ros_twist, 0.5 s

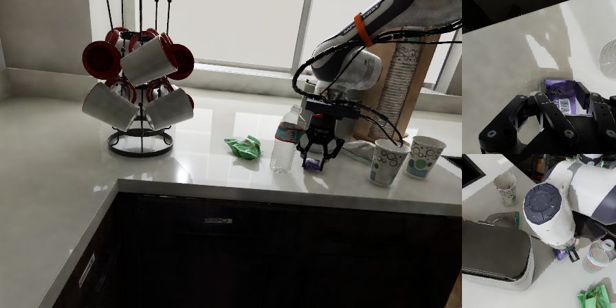R 507 -101 17, -15 30 -94, 88 47 1, 47. Camera 150 646 385, 61 -67 -41, -70 -70 11

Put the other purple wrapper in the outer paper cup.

twist: {linear: {x: -0.002, y: -0.005, z: 0.045}, angular: {x: 0.00, y: 0.00, z: 0.00}}
gripper: {position: 0.046}
